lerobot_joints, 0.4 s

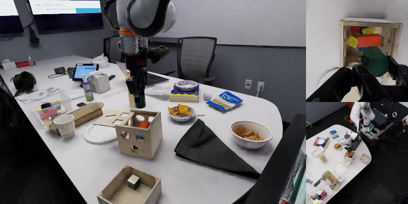R joints 0 19 20 -122 -9 141 -4, 545 196 230, 0 2 -100, -48 88 1, 37. Camera 68 550 483, 68 -60 -42, -68 -73 -8
{"j1.pos": 0.2, "j2.pos": 19.4, "j3.pos": 19.7, "j4.pos": -121.6, "j5.pos": -8.6, "j6.pos": 141.2, "j7.pos": -4.3, "grip.pos": 42}

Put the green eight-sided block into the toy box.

{"j1.pos": 3.4, "j2.pos": 27.3, "j3.pos": 17.9, "j4.pos": -113.5, "j5.pos": -11.5, "j6.pos": 140.3, "j7.pos": 0.0, "grip.pos": 0}
